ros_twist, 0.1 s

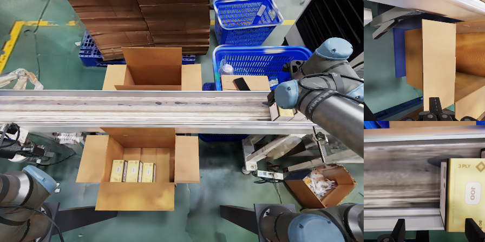R 478 -522 126, 0 0 -100, -2 -100 0, 75. L 271 478 29, 0 -67 -74, 0 -74 67, 0. Camera 99 -99 802, 40 0 -92, 1 -100 0

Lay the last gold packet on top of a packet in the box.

right_twist: {linear: {x: 0.039, y: -0.109, z: -0.087}, angular: {x: 0.00, y: 0.00, z: 0.00}}
right_gripper: {position: 0.074}
left_twist: {linear: {x: 0.000, y: 0.000, z: 0.000}, angular: {x: 0.00, y: 0.00, z: 0.00}}
left_gripper: {position: 0.000}
